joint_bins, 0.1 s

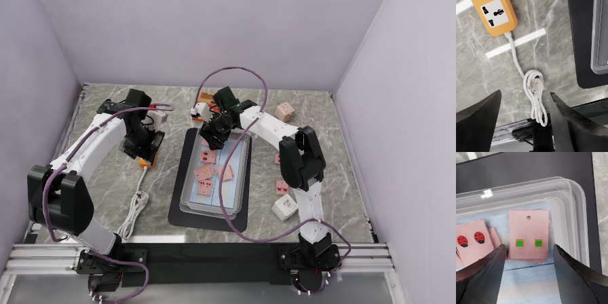R joints 32 124 101 -39 -21 -32, 405 0 84, 19 53 -83, 94 -34 0, 55. L joints -16 90 77 -63 2 9, 287 224 152, 23 -10 -97, -42 -91 0, 57. Camera -185 21 933, 53 -7 -84, -4 -100 7

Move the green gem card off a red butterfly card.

128 128 127 129 128 128 167 128 128 128 128 128 128 171
